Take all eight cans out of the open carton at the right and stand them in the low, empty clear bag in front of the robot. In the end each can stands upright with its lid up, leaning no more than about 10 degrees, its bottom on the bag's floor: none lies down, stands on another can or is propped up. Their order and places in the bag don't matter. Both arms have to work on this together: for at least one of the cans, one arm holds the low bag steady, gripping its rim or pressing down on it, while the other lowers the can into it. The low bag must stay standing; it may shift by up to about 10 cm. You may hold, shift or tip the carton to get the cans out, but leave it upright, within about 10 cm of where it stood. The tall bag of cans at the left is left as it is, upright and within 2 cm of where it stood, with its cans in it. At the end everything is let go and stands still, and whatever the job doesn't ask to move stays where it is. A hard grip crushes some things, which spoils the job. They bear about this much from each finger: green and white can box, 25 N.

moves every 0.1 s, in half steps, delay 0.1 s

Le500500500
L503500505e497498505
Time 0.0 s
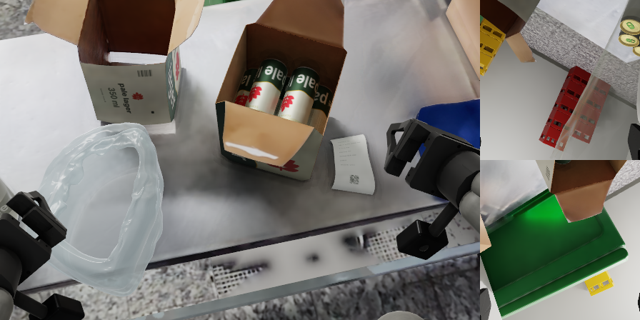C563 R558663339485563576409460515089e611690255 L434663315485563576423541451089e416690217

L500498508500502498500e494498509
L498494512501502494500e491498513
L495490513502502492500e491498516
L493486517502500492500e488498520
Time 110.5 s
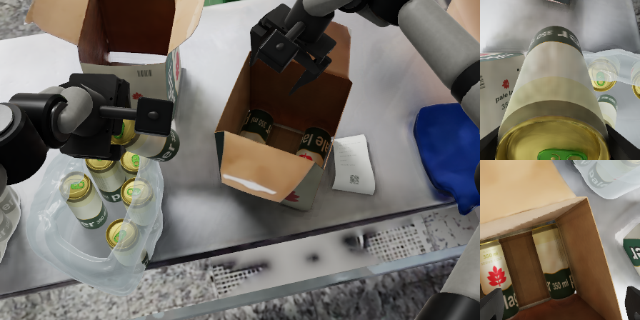C563 R515694383461589476420481557072e578643318 L460679353524594526488530405056e424617253

R520500514529486477500 L433506476468500528490
R522506511525486476500 L438508475468498526490
R522506513522488480500 L444510476471498523490
R516504509517492487500 L459510480478500518490
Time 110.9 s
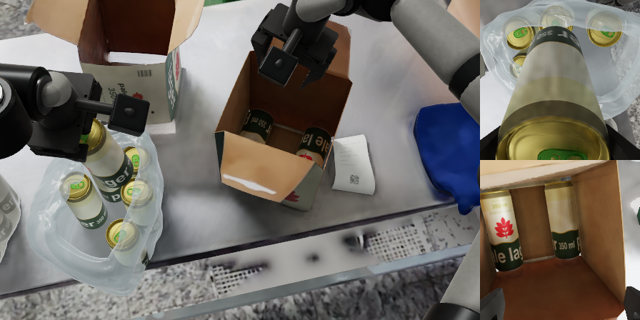C563 R519695386478597490413485546072e577638317 L447680349506600507485507401056e426616256

R518506510520490484495e496476487 L478508487488498510490
R524508513525488478495e497472485 L494504491493498503490
R522502515527486479500 L495504493
R512498511524488484500 L495504493
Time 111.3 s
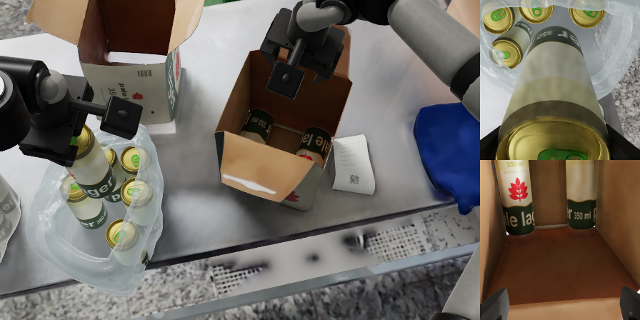C563 R524697388491600503408491538067e577635315 L444680347500600501484501401056e427616258

R515504509519492485500 L493504493
R513502507510496492500 L495504493
R511500506509496494500 L495504495
R513500509512494492500 L496502497
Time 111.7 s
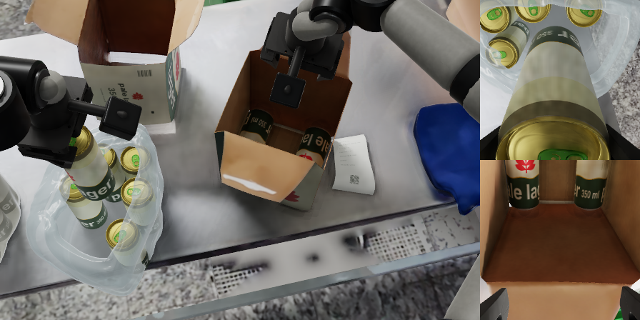C563 R526698389499599513405495532067e577632313 L444681347500600500484500401056e427616258

R513502507515494489500 L498502498
R513504507515494489500
R509502506510496492500
R505500505
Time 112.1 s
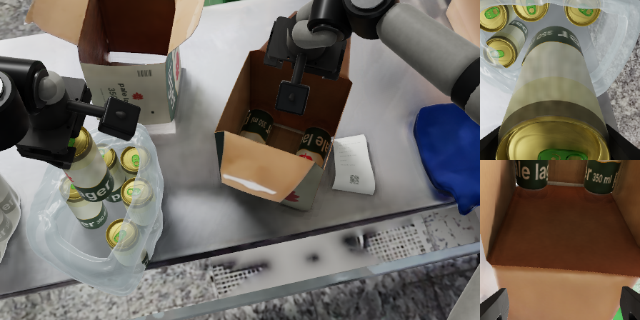C563 R528698390506598521404500527067e578631312 L443681347500600499485499401056e427616258

R504500503
hold
hold
hold
hold
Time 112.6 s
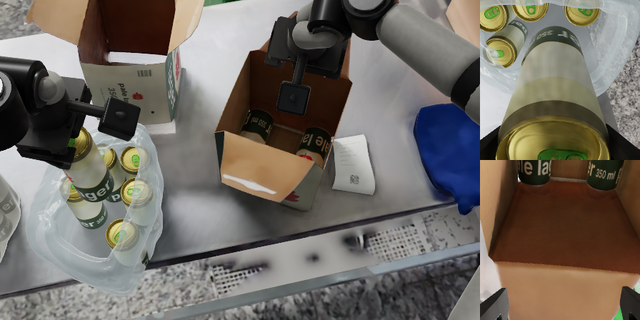C563 R529698391507597522404500527067e578631311 L443681347500600499485499401056e427616258

hold
hold
R509528504497500493495 L500506500
R520556510495502485495 L498512500500502500490
R525576509494504480500 L498516502
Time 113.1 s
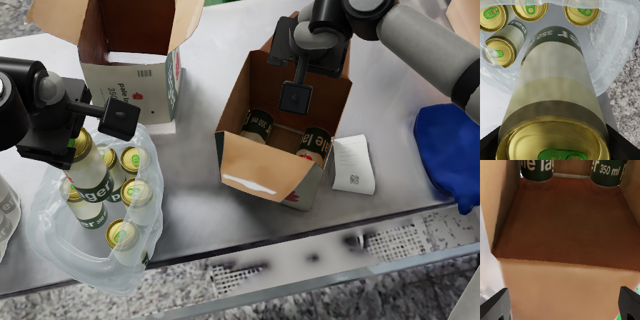C563 R530700392509597523404502528064e577632312 L443681346500600499485499401056e427616258

R512562500493502484500 L498510502502502502490
R512556502495502485500 L497510505
R518560510495504483500 L497510505
R523576509492504480500 L497512505502504500490
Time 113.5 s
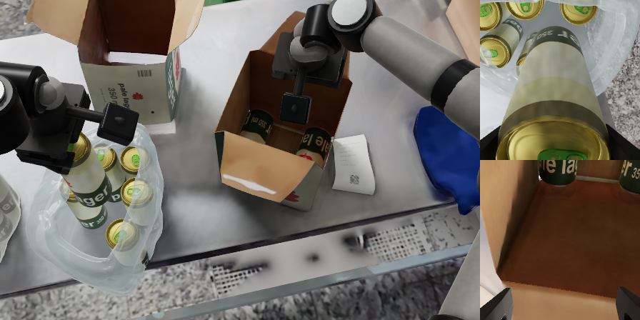C563 R533710394518596521405512529062e575636315 L442683346499600498485498401056e427616258

R516564501493504484500 L499510504
R509560498494502489500 L497510505
R510564502496502489500 L496512507504502503490
R512576502496502489500 L495514505
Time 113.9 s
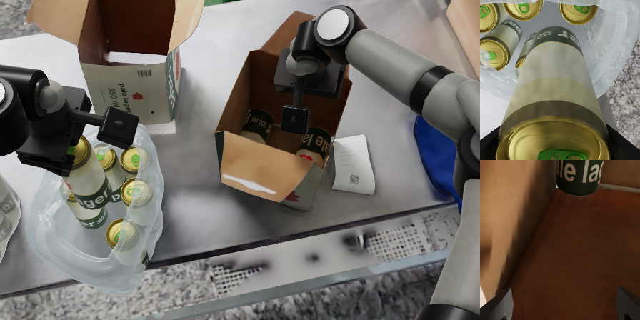C563 R538723396530594517408524531062e570642320 L442686346499600497483497401056e426617259

R507562495495500493500 L497510505
R501560494 L499510506502504500490
R500566500 L499512506
R503576496 L499514506504504503490e507496504
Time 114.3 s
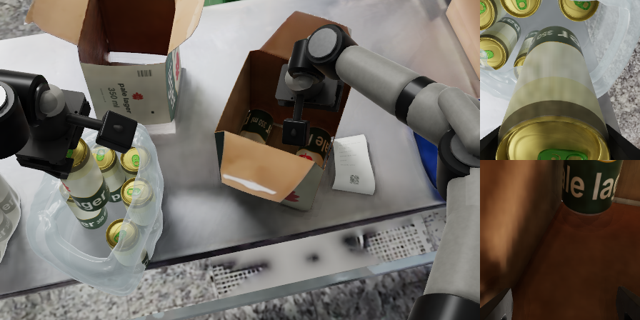C563 R540735396535592516409528531062e568649322 L441688346498600497482497402056e426617259

R500564492 L497510505e507494504
R497552493 L498502508
R496544497 L500496510
R498540498 L500500508
